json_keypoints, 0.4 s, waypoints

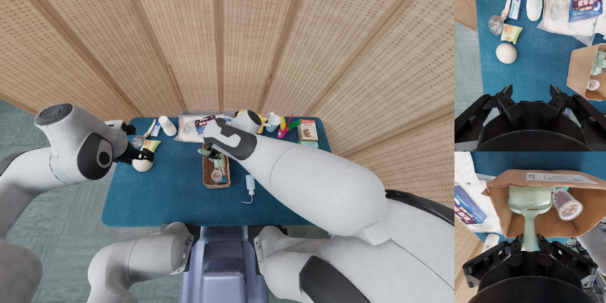R 414 94 190, -10 56 -82, -99 -15 2, 33. L 322 367 290, 0 0 -100, 15 -99 0, 85. Camera 154 -3 865, 37 1 -93, 4 -100 1
{"right": {"points": [426.3, 26.1, 288.7, 440.5, 97.5, 189.8, 388.5, 89.6, 190.6]}, "left": {"points": [322.1, 366.3, 409.9, 329.9, 314.9, 289.7, 313.9, 418.6, 290.1]}}

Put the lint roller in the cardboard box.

{"right": {"points": [424.0, 26.6, 270.7, 424.8, 94.0, 171.0, 405.0, 91.3, 171.0]}, "left": {"points": [323.2, 366.1, 410.0, 329.9, 315.0, 289.7, 314.4, 418.6, 290.4]}}
